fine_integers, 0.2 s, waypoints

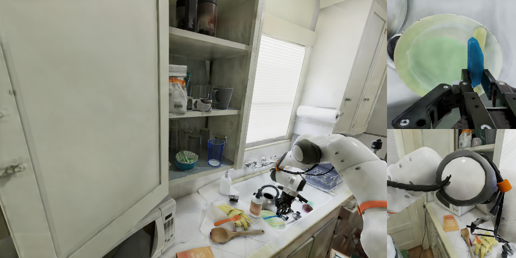R 338 -475 148, 13 22 -97, -82 58 2, 22. Camera 225 563 943, 64 -72 -26, -74 -67 5
33766,-47548,14772,-13387,25906,1992,2193

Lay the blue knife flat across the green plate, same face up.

35869,-49400,11677,-13397,25723,1806,6
